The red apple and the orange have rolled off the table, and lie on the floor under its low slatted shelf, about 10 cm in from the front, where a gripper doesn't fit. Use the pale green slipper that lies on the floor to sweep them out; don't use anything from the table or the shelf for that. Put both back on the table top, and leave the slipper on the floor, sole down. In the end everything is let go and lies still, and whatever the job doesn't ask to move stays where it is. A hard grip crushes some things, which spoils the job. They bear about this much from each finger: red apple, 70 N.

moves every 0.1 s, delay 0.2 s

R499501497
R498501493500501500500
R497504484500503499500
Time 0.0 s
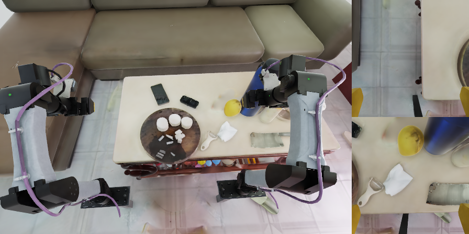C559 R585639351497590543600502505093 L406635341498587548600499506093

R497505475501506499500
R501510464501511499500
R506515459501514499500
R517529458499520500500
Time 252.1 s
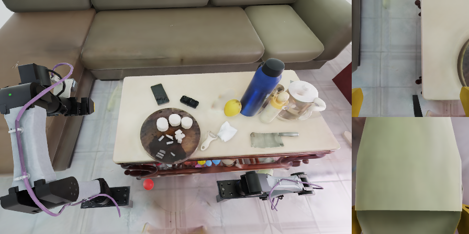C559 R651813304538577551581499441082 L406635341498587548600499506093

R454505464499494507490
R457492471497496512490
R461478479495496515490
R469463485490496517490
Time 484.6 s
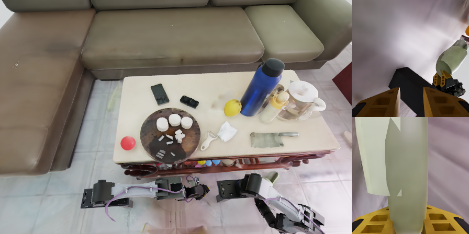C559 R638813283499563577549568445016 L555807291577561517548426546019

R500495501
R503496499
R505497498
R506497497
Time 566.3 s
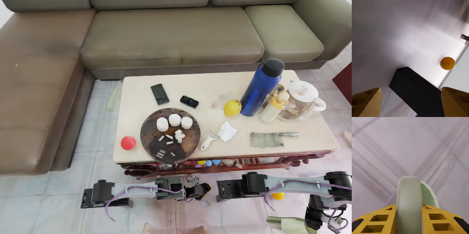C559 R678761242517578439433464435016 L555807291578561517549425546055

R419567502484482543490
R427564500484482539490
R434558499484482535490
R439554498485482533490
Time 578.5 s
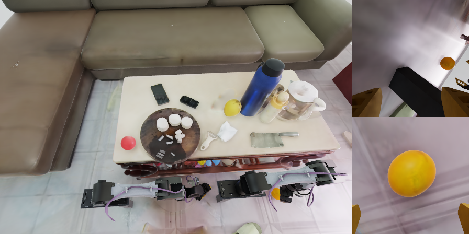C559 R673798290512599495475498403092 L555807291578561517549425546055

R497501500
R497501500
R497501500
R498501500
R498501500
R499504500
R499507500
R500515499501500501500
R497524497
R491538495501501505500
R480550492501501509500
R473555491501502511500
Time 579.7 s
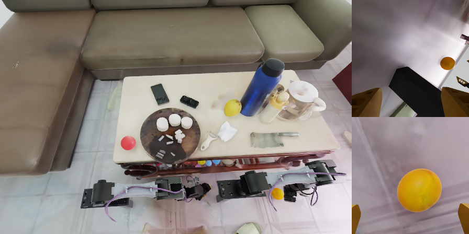C559 R680798291518598496476500403092 L555807291578561517549425546055

R471553491501502511500
R472544492501501511500
R474537494501501510500
R474529495501501509500
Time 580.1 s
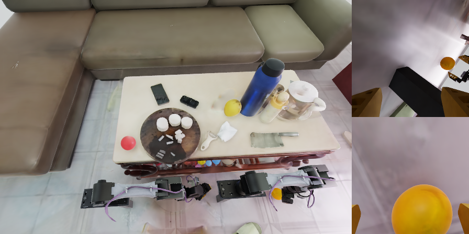C559 R682810290517599497475501403092 L555807291578561517549425546055

R473525495501501509500
R471522495500500509500
R470520496500500508500
R470519496500500508500
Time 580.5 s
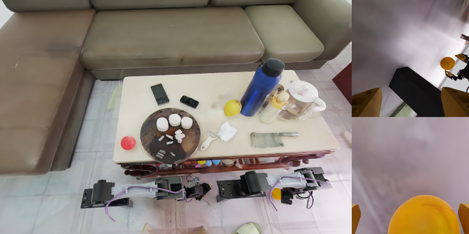C559 R683814289515599498474502403092 L555807291578561517549425546055

R470519496500501508500
R470519496500501508500
R473517496500501507500
R482510497500501505500
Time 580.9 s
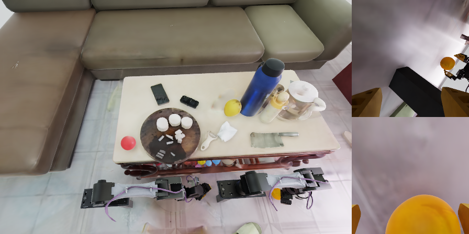C559 R681815289514599498475502403092 L555807291578561517549425546055

R494502499
R501498500
R503498501
R502498501
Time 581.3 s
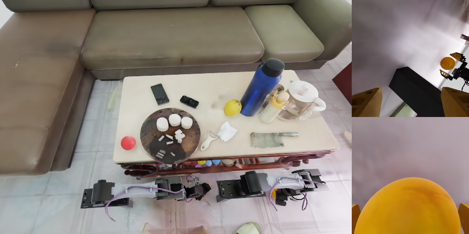C559 R675819288508600498474500403092 L555807291578561517549425546055

R502498501
R502498501
R502498501
R502498501
R502498500
R502498500
R502498501
R503498501
R503498500
R504498500
R504498500
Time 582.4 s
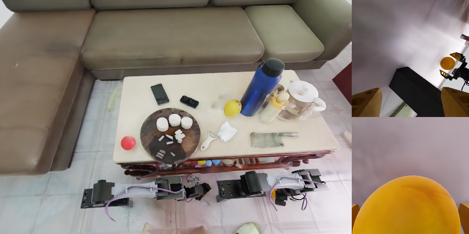C559 R674819288507600498474500403092 L555807291578561517549425546055

R504498501500500499494
R504498500500500499494
R504498500500500499489
R504498500500500499489
R503498500500500499489
R503498500500500499489
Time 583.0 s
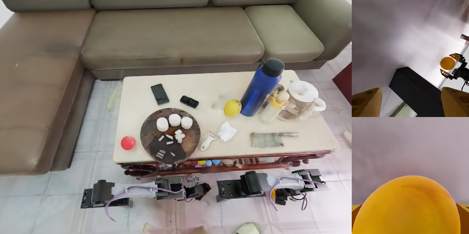C559 R674819288507600498474500403081 L555807291578561517549425546055

R503498501500500499489
R503498500500500499489
R503498500500500499489
R503498500500500499489
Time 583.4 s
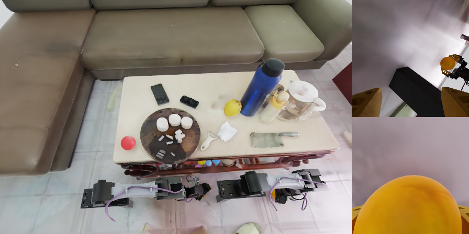C559 R674819288507600498474500403069 L555807291578561517549425546055

R503499500500500499489
R502499500500500500494
R502499500500500500494
R511488501500499498494
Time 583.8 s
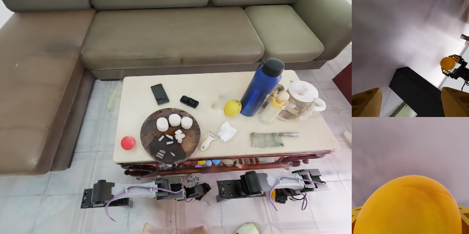C559 R674819288507600498474500403065 L555807291578561517549425546055

R521478501500499496504
R521467501500499497500
R520461502501498497500
R516452503501497499500
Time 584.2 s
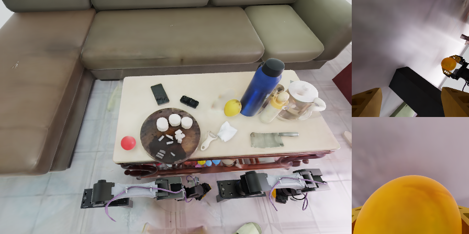C559 R675818288507600498474500403065 L555807291578561517549425546055

R512448504502497501500
R511438506502495502500
R511430508502494502500
R512420509503494502500
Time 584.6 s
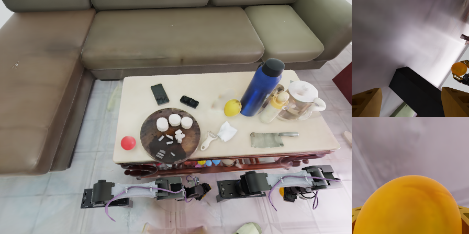C559 R681804289510599499474501403065 L555807291578561517549425546055

R512415510503494501500
R510412511503493501500
R506412512503492502500
R500417514503492503500
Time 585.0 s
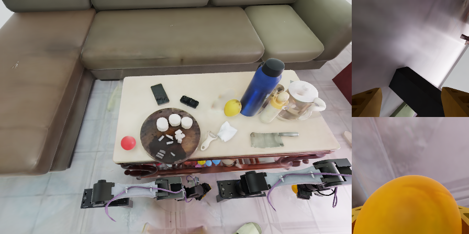C559 R688775291513599502477505403065 L555807291578561517549425546055

R495420515503492503500
R491423516503492503500
R490424516504491503500
R491423518504491502500
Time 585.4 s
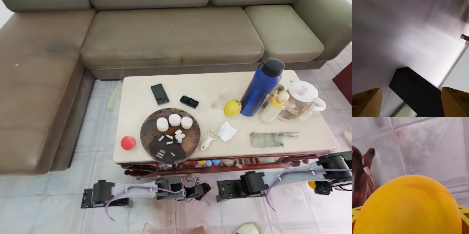C559 R694749293517598505481508402065 L555807291578561517549425546055

R493422519504491501500
R497418530503491498500
R503414541503491495500
R504419558503490493500
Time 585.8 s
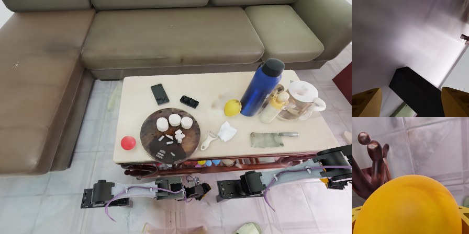C559 R693722297518598509488512401065 L555807291578561517549425546055

R503427570503490492500
R500453576503492494500
R499475577502493496500
R501497565500496497500
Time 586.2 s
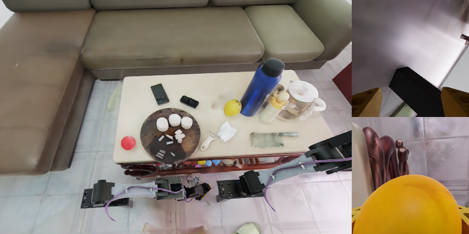C559 R694699315525596514501515401065 L555807291578561517549425546055

R506512555499498498500
R509527539497501499500
R510535529496502499500
R511531521496502498500
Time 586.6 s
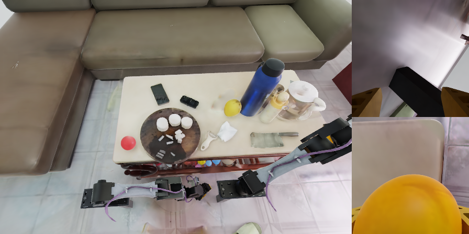C559 R691693338527594520510518402065 L555807291578561517549425546055

R515523520497502495500
R518518517497502494500
R518516515497502494500
R518512512498501494500
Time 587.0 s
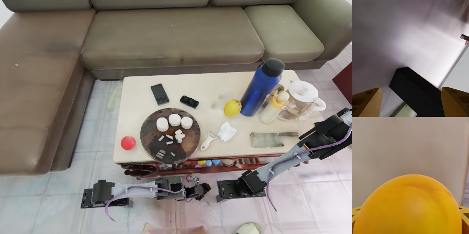C559 R689701343524596516510514401065 L555807291578561517549425546055

R517508509499501494500
R517506507499501495500
R516506507499501495500
R515507507499501495500
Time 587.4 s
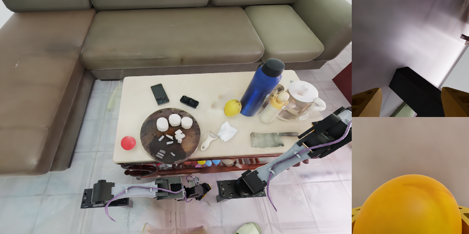C559 R690703345525596514510512401065 L555807291578561517549425546055

R514508507499501496500
R512507506500501497500
R508504505
R504502502
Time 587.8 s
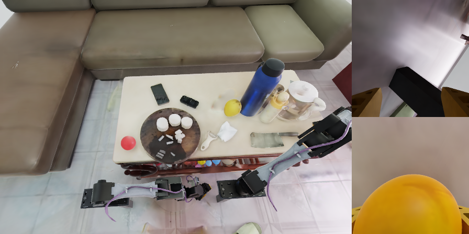C559 R692704346528595513510511401065 L555807291578561517549425546055

R501502500
R500502500
R500502500
hold
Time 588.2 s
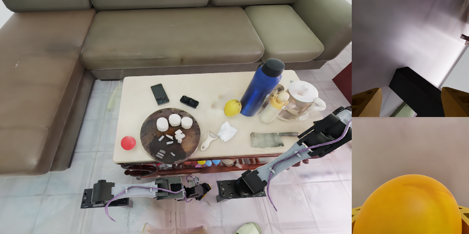C559 R694704347530595513509511401065 L555807291578561517549425546055

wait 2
R499501500500500500528
R499501500500500500528
R499501499500500500517
R497502499
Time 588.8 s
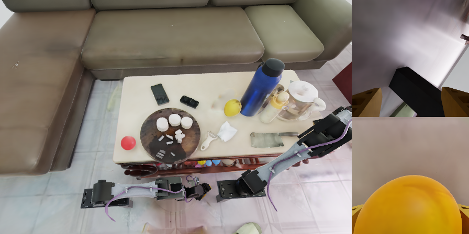C559 R694705347530594514509511401084 L555807291578561517549425546055

R496502498
R496503498
R495499498 L499499499
R494495497 L499498499
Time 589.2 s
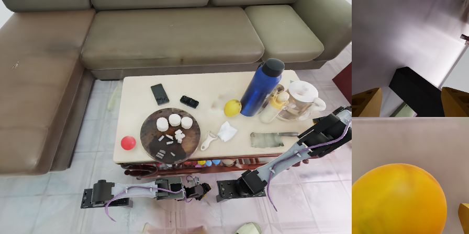C559 R694704347531594514510512401092 L555807291578561517549425546055

R492484496 L496494497
R489472495 L496488496
R486455494 L498477493
R483438493 L506463492500500495500
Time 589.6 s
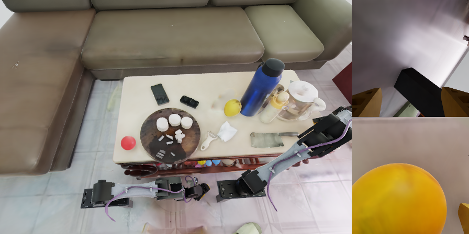C559 R694704347531594514510512401092 L552809290576563516551427546055

R484429492 L511453491500499492500
R484427492 L512449488501499491500
R484441492 L510454487501499492500
R484458492 L507461489501498493500
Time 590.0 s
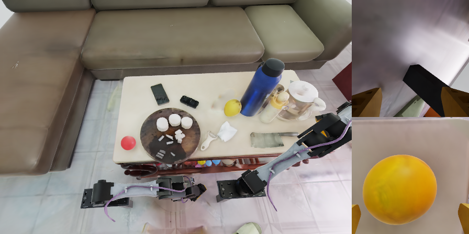C559 R692694347530594514509511401092 L546804288573566516554430546055

R485473493498500503500 L507469493501498494500
R487479494 L507475496501497494500
R489481495 L509480498501497495500
R490485495 L511483499501498495500
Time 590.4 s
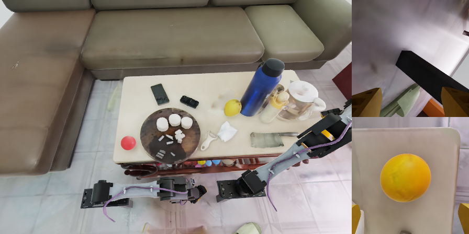C559 R691685346530594514509512401092 L546796285575565515553428546055

R491486495 L512484499501498495500
R492485495 L512484499501498495500
R494485497 L512484499501498495500
R496485498 L510486499500498496500
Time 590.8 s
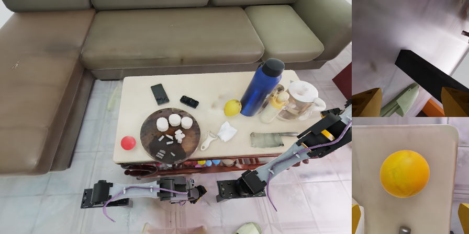C559 R690685346529595513509511401092 L545796285575564515552428546055

R498487499 L507490500500499497500
R500490500 L502496501
R501496500 L498502501
R501499502 L496504500
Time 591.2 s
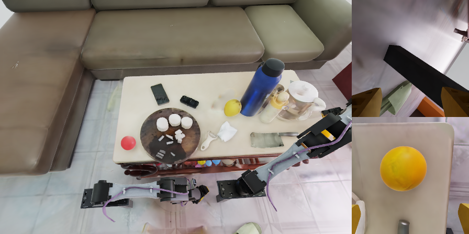C559 R689682345529595512509510401092 L549791285578561517548425546055

R501500502 L497504500
R501500502 L497503500
R501500502 L497503500
R501500502 L497503500
